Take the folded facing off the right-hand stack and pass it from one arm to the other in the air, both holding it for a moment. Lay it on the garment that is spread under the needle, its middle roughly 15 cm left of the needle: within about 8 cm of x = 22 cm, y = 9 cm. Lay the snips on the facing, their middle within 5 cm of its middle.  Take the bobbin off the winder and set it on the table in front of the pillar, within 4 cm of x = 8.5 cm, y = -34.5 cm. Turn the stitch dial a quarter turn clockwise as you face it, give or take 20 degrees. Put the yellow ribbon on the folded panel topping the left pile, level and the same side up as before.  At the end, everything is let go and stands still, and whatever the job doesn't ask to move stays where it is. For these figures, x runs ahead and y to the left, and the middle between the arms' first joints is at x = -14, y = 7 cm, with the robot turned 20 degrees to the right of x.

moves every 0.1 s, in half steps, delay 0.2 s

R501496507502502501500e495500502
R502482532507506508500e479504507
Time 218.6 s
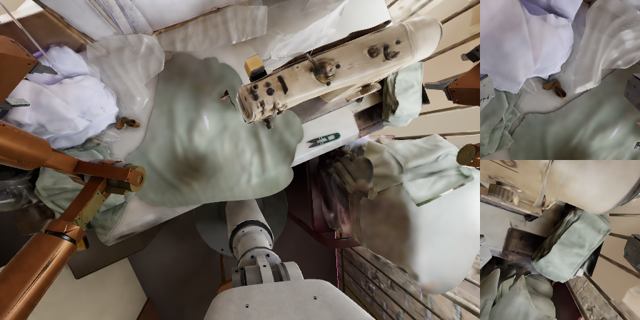C595 R631607300499595532573478565083e663610249 L403610285497597524573485567084e426615240

R510468558515514516500e461506512
R522458578518520522500e445508518
R540458586519526525500e430508521
R561470585518532527500e418506523
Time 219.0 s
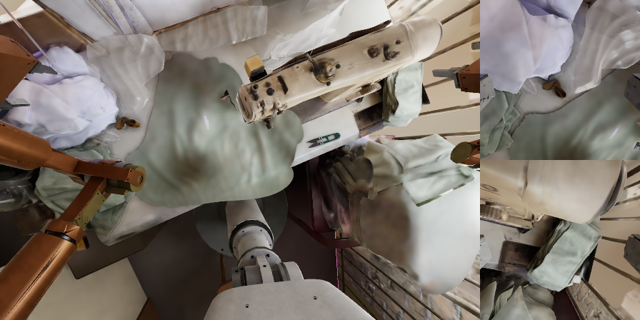C595 R634602310495591540580480556083e656611251 L403610285497597524573485567084e426615240

R580492574512536526500e410504521
R590524557503536526500e407500522
R590560535497536525500e405498518
R577594511487532523500e407496513
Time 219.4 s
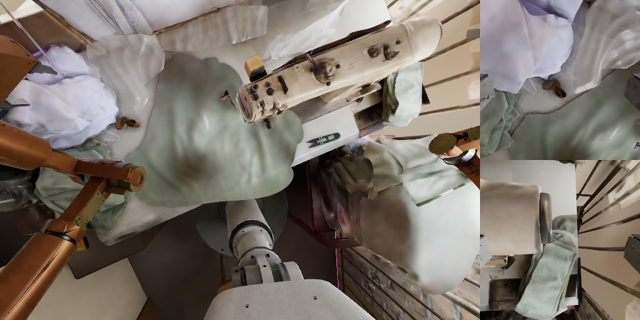C595 R651600326491586550594492532083e639612255 L403610285497597524573485567084e426615240

R557620488479524521500e412492511
R534634470475518519500e420490508
R511632459473512518500e429490504
R495616455477506516500e443490503
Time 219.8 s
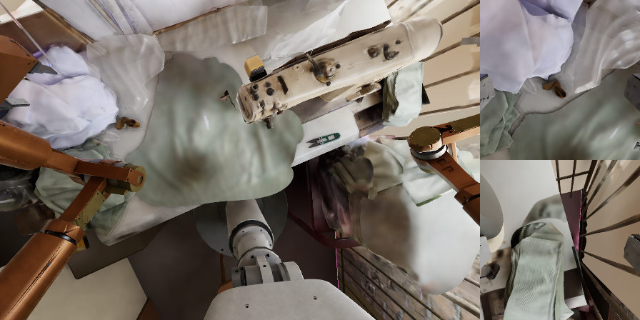C595 R666623323487591540599509512083e623611257 L403610285497597524573485567084e426615240

R487590463481502511500e457492501
R486554478488500507500e473496500
R492520494e489498499
R496504500
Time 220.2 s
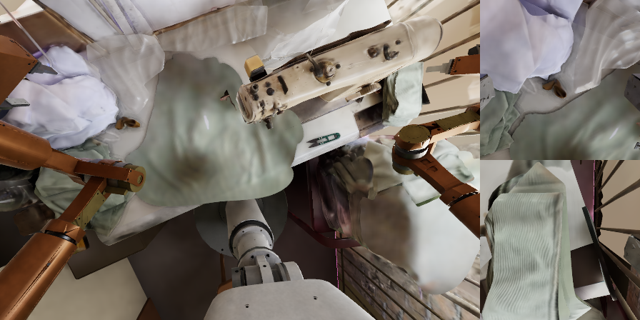C595 R664642315481594527598518507083e613609258 L403610285497597524573485567084e426615240

hold
hold
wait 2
R497508505502500501460
R498514508500500500460
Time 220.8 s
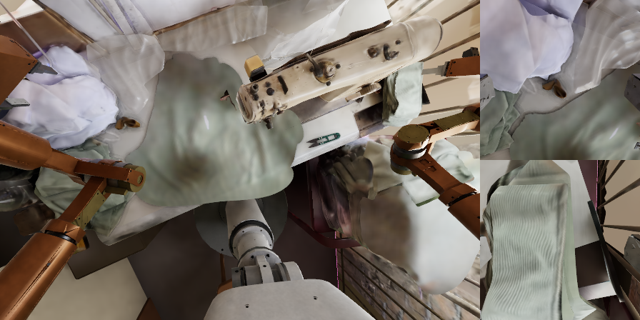C595 R664643315480594527598519507083e612609258 L403610285497597524573485567084e426615240

R498518508500500500460
R500518509500500500476
R499518506500500500490
R499518506
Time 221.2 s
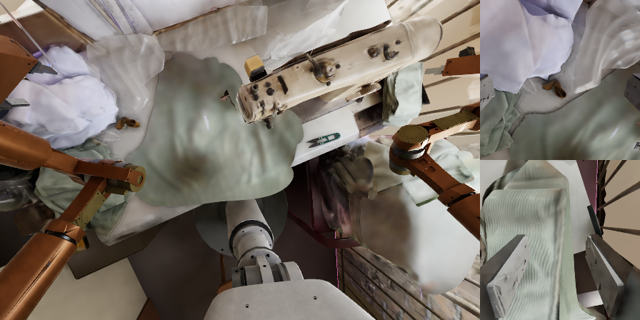C595 R664646317480594527598518507027e612609257 L403610285497597524573485567084e426615240

R499516506
R497514505
R496514505e505510489
R496514505e506510487
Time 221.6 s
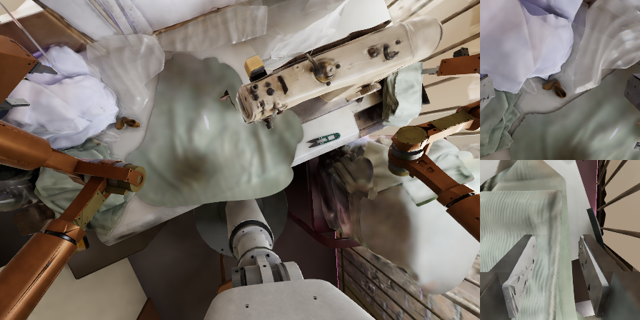C595 R664649318480594527598518507025e612610256 L403610285497597524573485567084e426615240

R499508502
hold
R499500502500500500475
R499500502500500500475
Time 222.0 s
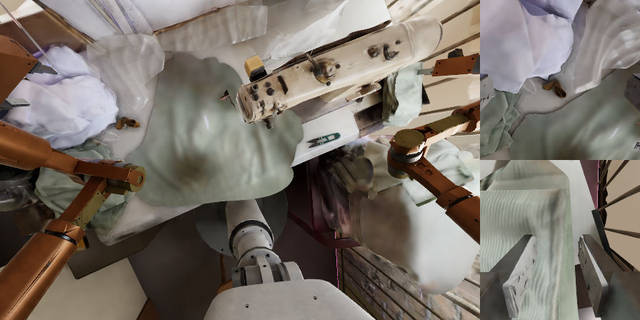C595 R663651319480594527598519507024e612611255 L403610285497597524573485567084e426615240

R500502500500500500492
R500500500500500500492
R500500500500500500492
R500490496502498501492
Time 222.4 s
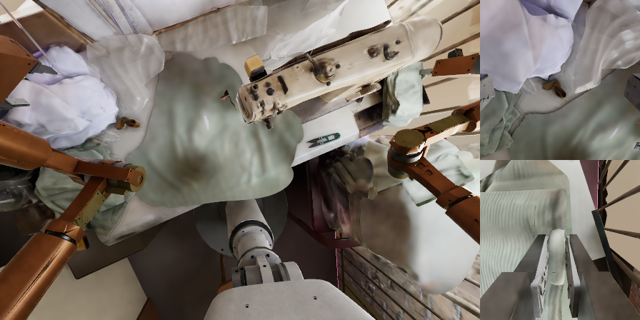C595 R663651319480594527598519507008e612611255 L403610285497597524573485567084e426615240

R497478492
R499482493503498499492
R497482492
R496476489503498499492
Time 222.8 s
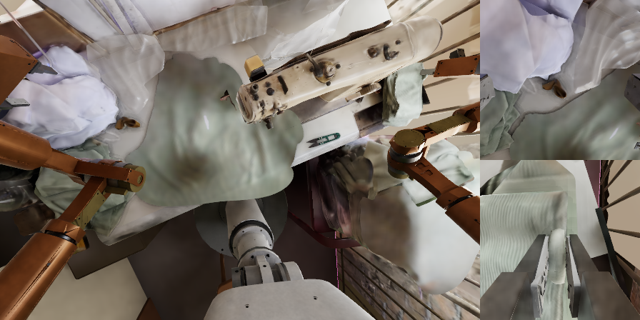C595 R663648318479594528598519509008e612611255 L403610285497597524573485567084e426615240

R498474490
R498474490504498500492
R499484493
R499484493
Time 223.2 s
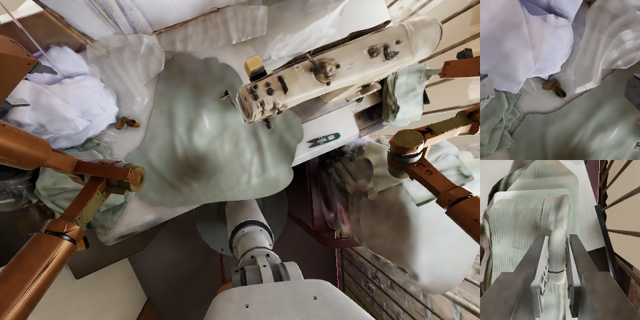C595 R662643316479593530598518511008e612611255 L403610285497597524573485567084e426615240

R498476490502498501492e512506494
R497482492e511508492
R502494496
hold
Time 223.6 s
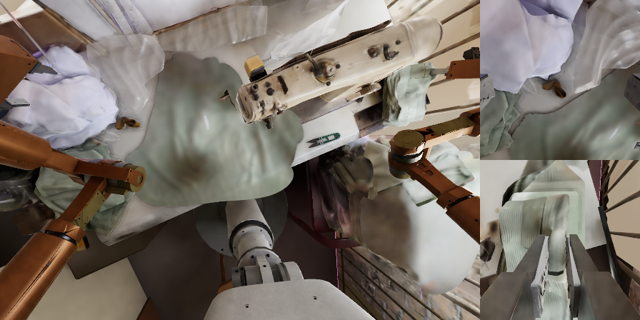C595 R661639314479593531598519512008e613612255 L403610285497597524573485567084e426615240

hold
hold
R500486500503498499492e505502498
R498448499508494497492e528506498
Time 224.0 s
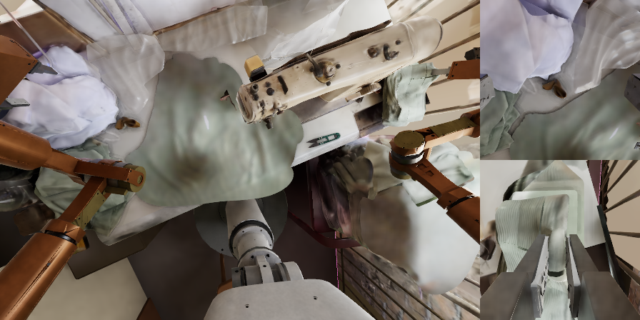C595 R661639314479593531598519512008e615612254 L403610285497597524573485567084e426615240

R495408493513486495492e555510496
R484386477513476491492e580512492
R470388457509468486492e592510489
R462406435502464483492e596508486
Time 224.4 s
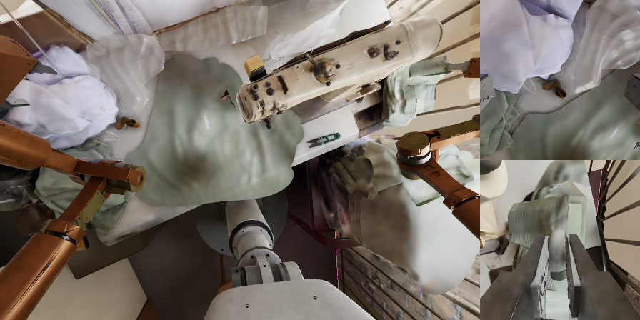C595 R658619311478591536595513527008e626614253 L403610285497597524573485567084e426615240

R463434424495464482492e587504485
R470460428493470483492e571502486
R484480450494482488492e543500490
R496494480498492495492e518500495
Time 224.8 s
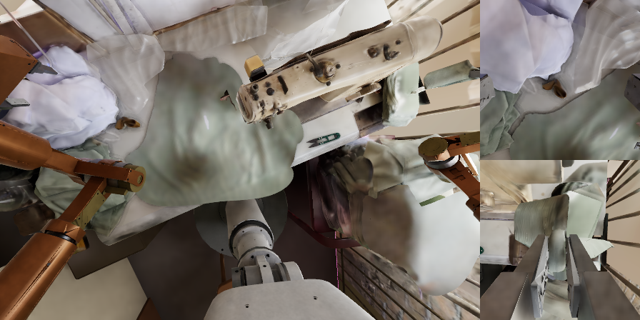C595 R651607297481594528587504548008e640615251 L403610285497597524573485567084e426615240

hold
hold
hold
hold
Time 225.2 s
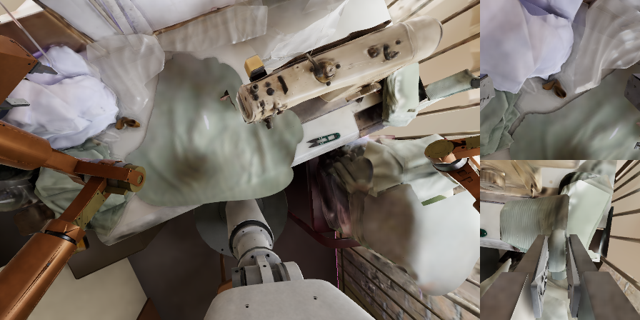C595 R650606295481594527586503550008e643615250 L403610285497597524573485567084e426615240

hold
R492500503e497500501
R465496508502494501492e491502500
R429494513505486503492e480506499
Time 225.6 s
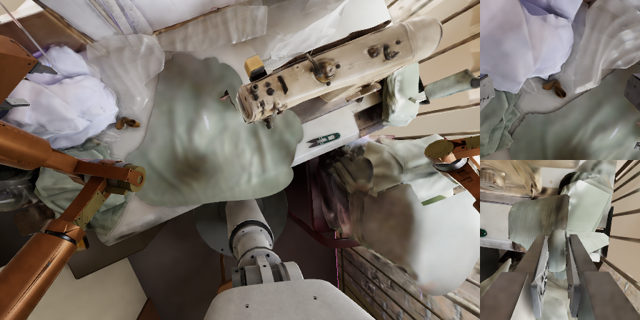C595 R649606295481594527586503551008e642615250 L403610285497597524573485567084e426615240

R396492514509478504492e470508497
R363492507508472506492e461510497
R341490494506468510492e458510495
R326490474505464513492e454510493
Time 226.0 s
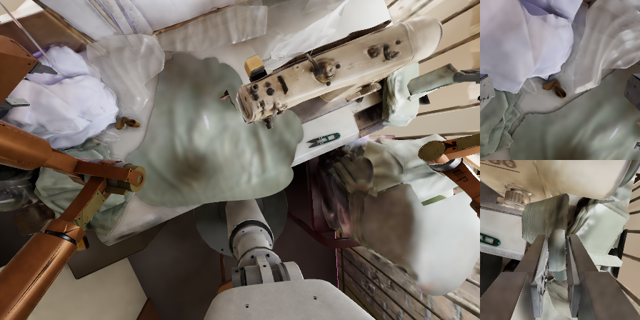C595 R625605297473592528577503564008e637617249 L403610285497597524573485567084e426615240

R318492450501462516492e452510493
R320492426497462516492e453510491
R335492409493460514492e457508493
R356494397491462514492e460506492
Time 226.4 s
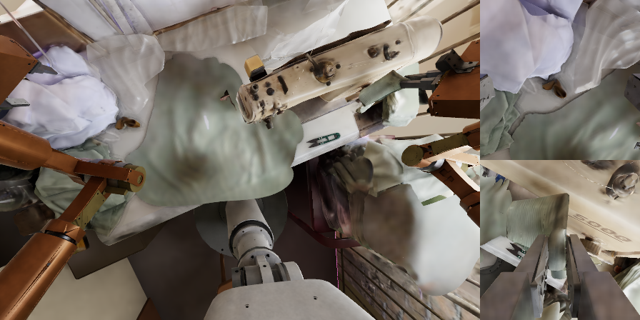C595 R588603285456588518556511582008e628619248 L403610285497597524573485567084e426615240

R383496397489466510492e464506492
R411498404488472507492e470504492
R439498424491478505492e478504494
R466498455495486502492e488502497
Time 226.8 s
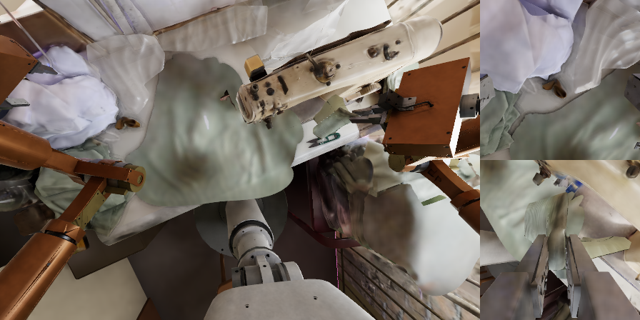C595 R565602265448586500535522591008e622620246 L403610285497597524573485567084e426615240

R488500483e496500498
R497500496
hold
hold
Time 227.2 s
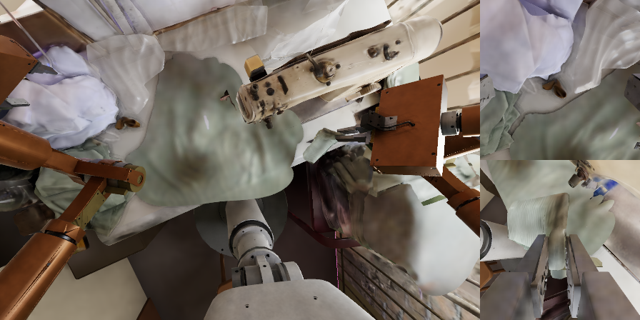C595 R562602261448585496531523592008e620620246 L403610285497597524573485567084e426615240

hold
hold
R491500500501502503492e501502498
R467500500503502504492e502502496
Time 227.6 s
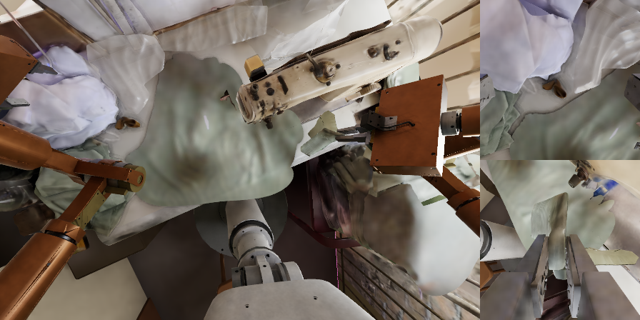C595 R562602261448585496531523592008e620620246 L403610285497597524573485567084e426615240

R437502496505502507492e504502497
R413504491509504513492e507506495
R395506483510504516492e510506494
R388508470509502518492e508506497
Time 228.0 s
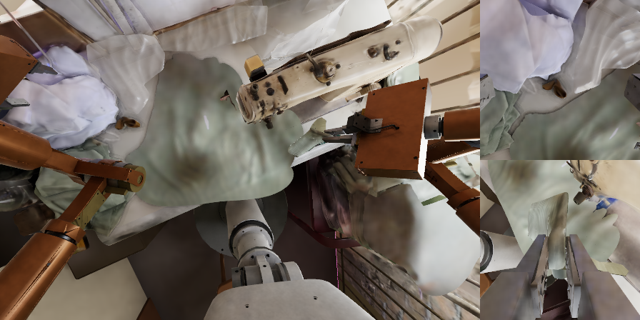C595 R549602260442582501532522592008e620620245 L403610285497597524573485567084e426615240

R387508459508500520492e509506495
R394510449506498521492e511504496
R407512444504496520492e512504499
R424510446503494517492e510504498
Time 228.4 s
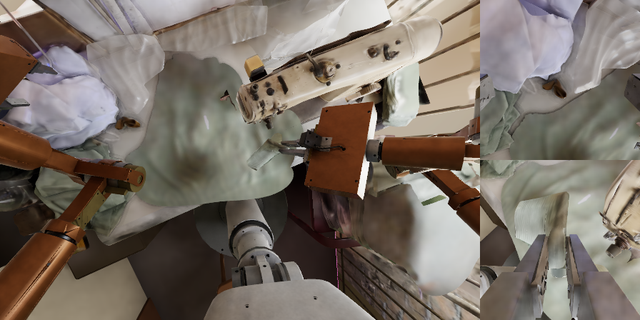C595 R523604250430571505529522593008e622622244 L403610285497597524573485567084e426615240

R445508453500496513492e507502499
R470506470500498509492e504502500
R490502489e503500499
hold
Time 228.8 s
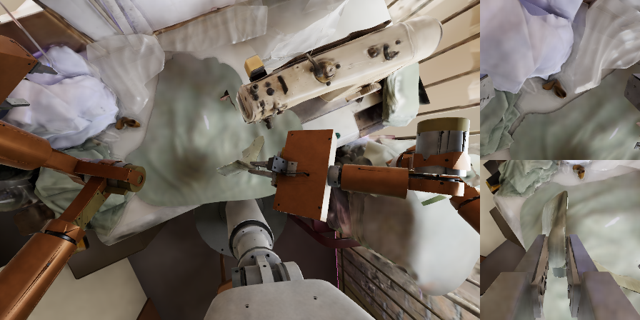C595 R513606242424565504525524594008e624622244 L403610285497597524573485567084e426615240

hold
hold
hold
hold
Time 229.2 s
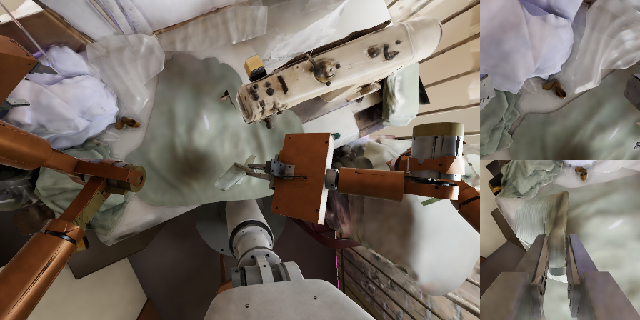C595 R513606242424564504524523594008e624622244 L403610285497597524573485567084e426615240

L503500504500502500500e500500500
L508498511504508502500e498500499
L519494520506518501500e496502498
L533492529508528502500e494500499
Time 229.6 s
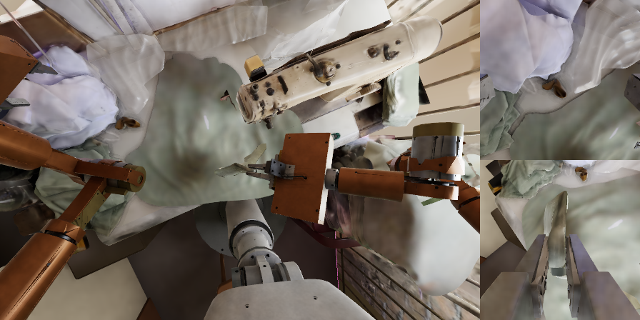C595 R513606242424564504524523594008e624622244 L404609286497597525574485566084e426615240

L544490537511536501500e490502497
L557490539513542502500e490502497
L570490538513548502500e488502497
L588490534513554500500e487502496
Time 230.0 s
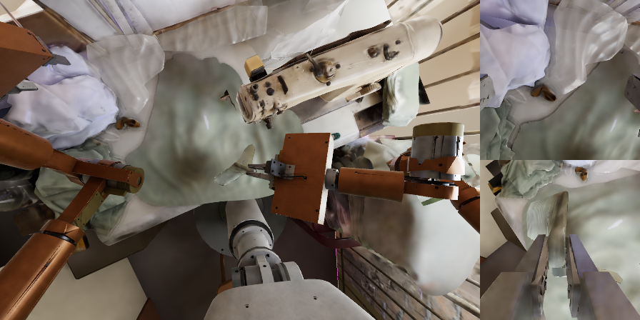C595 R513606242424564504524523594008e624622244 L413607293504594533588481543084e424615239

L601490525512558497500e487502496
L614494513512562494500e487502496
L623496499510564494500e486504493
L629500480508566493500e485502495
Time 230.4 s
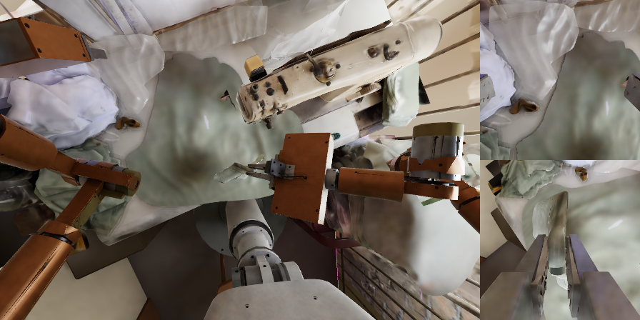C595 R513606242424564504524523594008e624622244 L435605299522591537597477500084e422616239

L635502461504566491500e486502493
L633506442501564489500e486502493
L625506425498564486500e486502493
L614508411494562486500e486502493
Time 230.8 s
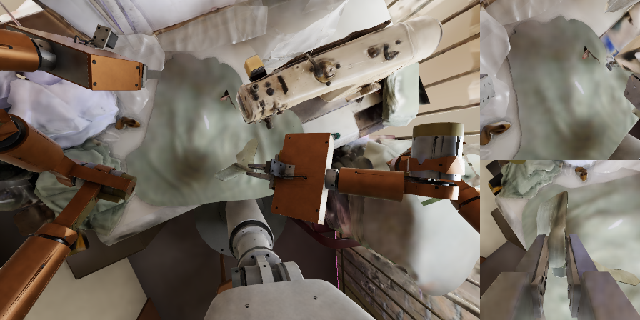C595 R513606242424564504524523594008e624622244 L463605291543587524584471454084e419616238

L602508400491558487500e487502496
L587506393489552486500e487502494
L572502393487548485500e487502494
L559500397485544486500e491502496
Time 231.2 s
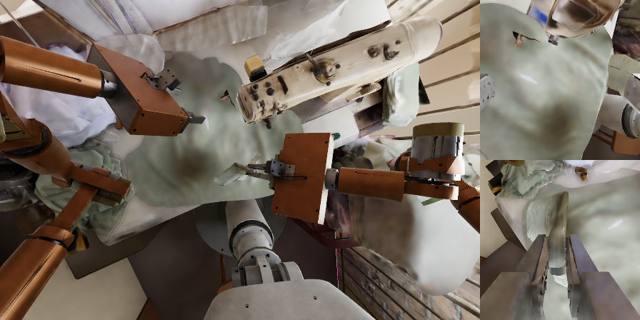C595 R513606242424564504524523594008e624622244 L487606268558581493549458424084e416617236

L544498404486538489500e493502497
L534496416486530491500e493502497
L523496434488524492500e493502497
L515496452492518494500e495502497
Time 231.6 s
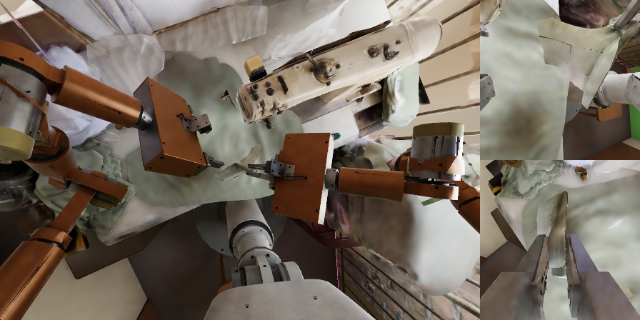C595 R513606242424564504524523594008e624622244 L496606250560575472526448419084e414617236

L507498472495510497500e496502498
L503500488e499502497
hold
hold
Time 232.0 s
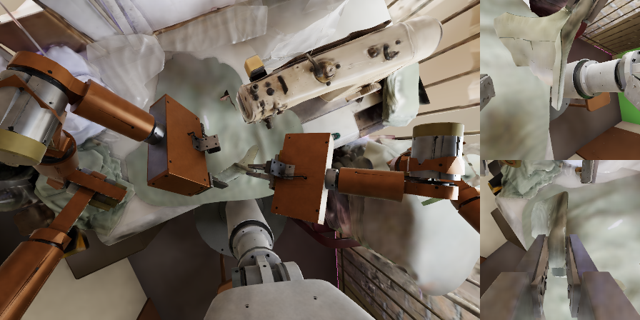C595 R513606242424564504524523594008e624622244 L498605243559572464518444419084e414617235

hold
hold
hold
hold
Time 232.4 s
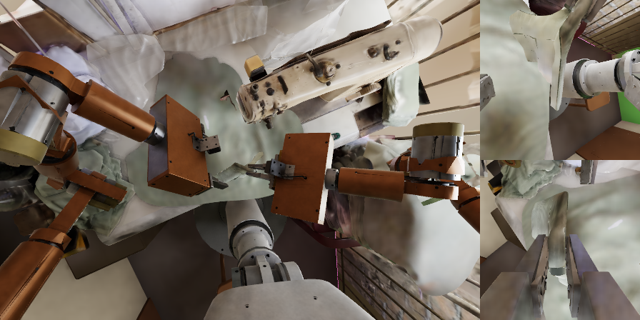C595 R513606242424564504524523594008e624622244 L498605243559572464518444419084e414617235

hold
L512516493e505510485
L539548474e516526459
L544554468e518528453
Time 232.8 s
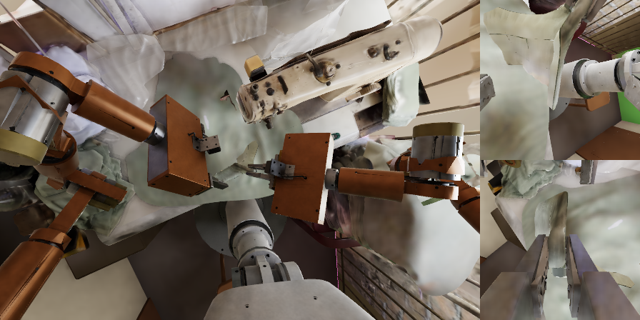C595 R513606242424564504524523594008e624622244 L499606243559572464518444419084e414618234

L522528482e509514473
L504506495
hold
hold
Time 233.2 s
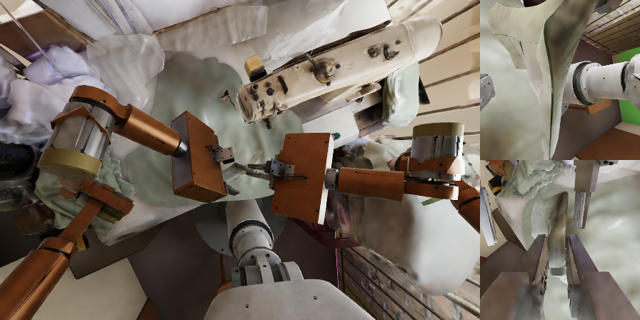C595 R513606242424564504524523594008e624622244 L504613238559572463518444419084e416621228

hold
hold
L500500500500500500460
L500500500500500500460
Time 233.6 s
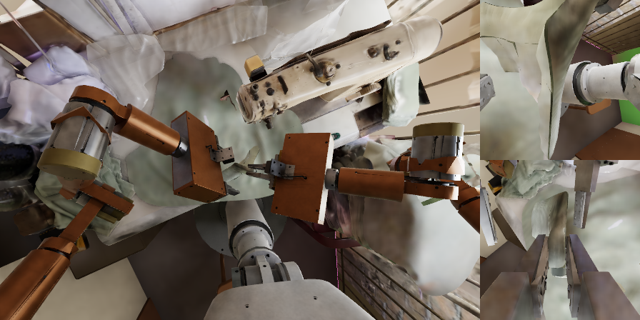C595 R513606242424564504524523594008e624622244 L504613238559572463518444419084e416621228

L500500500500500500460
L502500501500500500460
L500500500500500500467
L500500500500500500484
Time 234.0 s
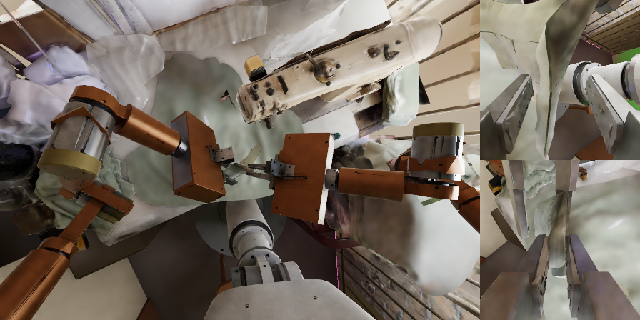C595 R513606242424564504524523594008e624622244 L504613238559572463518444419012e416621228

L500500500500500500492
L500498500500500500492
L500500500500500500492
hold
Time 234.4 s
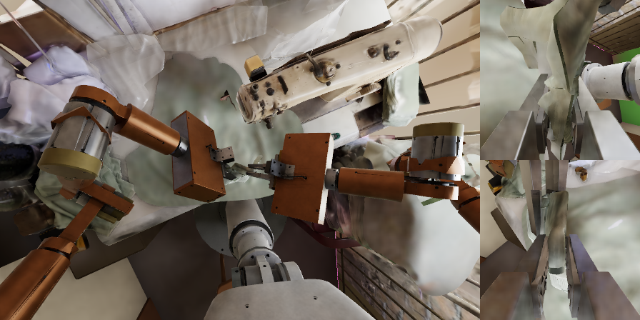C595 R513606242424564504524523594008e624622244 L504613238559572463518444419008e416621228

hold
hold
hold
hold
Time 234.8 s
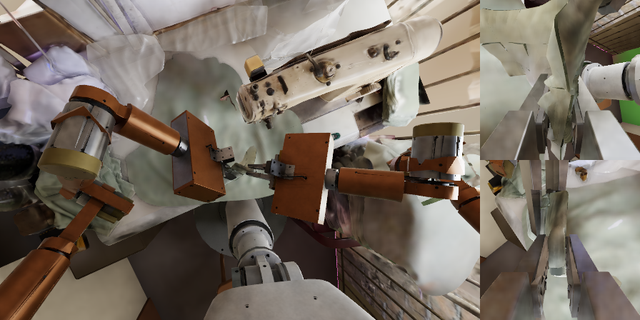C595 R513606242424564504524523594008e624622244 L504613238559572463518444419008e416621228

hold
R500500500500500500538
R500500500500500500538
R500500500500500500523
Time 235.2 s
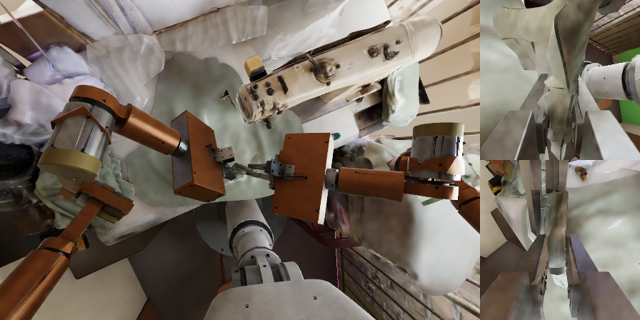C595 R513606242424564504524523594022e624622244 L504613238559572463518444419008e416621228

hold
hold
hold
hold
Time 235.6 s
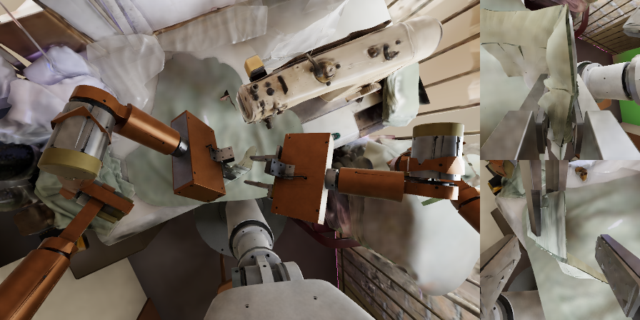C595 R513606242424564504524523594046e624622244 L504613238559572463518444419008e416621228

hold
hold
hold
hold
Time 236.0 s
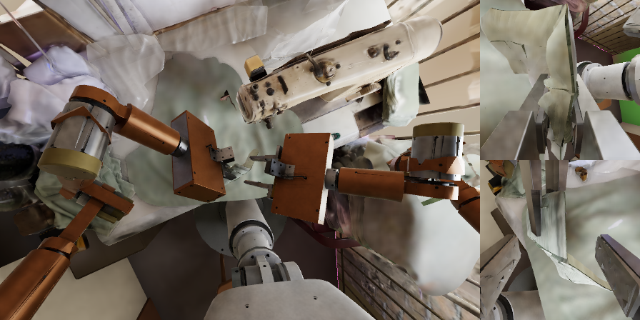C595 R513606242424564504524523594046e624622244 L504613238559572463518444419008e416621228

R504506502502498496500e501498503
R512522503507494490500e506498505
R525544508515490483500e514496507
R541564511521484475500e524496510
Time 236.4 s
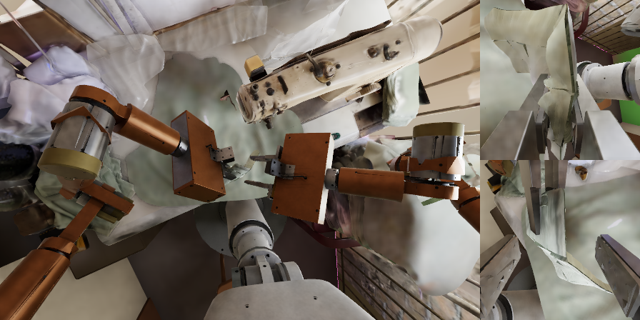C595 R514607242425566504523521595046e625622244 L504613238559572463518444419008e416621228

R555578515525478467500e530494512
R569588518525474461500e533492514
R583594520527470458500e538490514
R597594525527466453500e542490514
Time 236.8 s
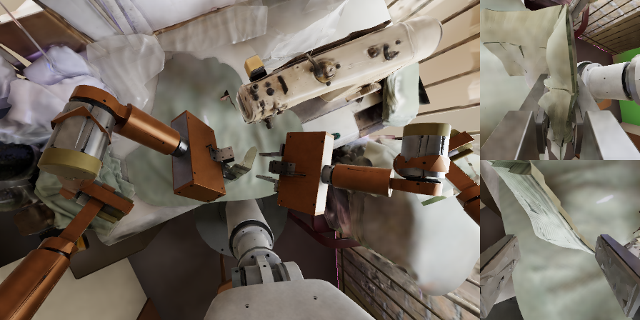C595 R525623244442581506509499600046e630621247 L504613238559572463518444419008e416621228

R609592526524464450500e541488516
R616584527521462448500e544486515
R620574527516462448500e542486514
R621564525513462451500e543486512
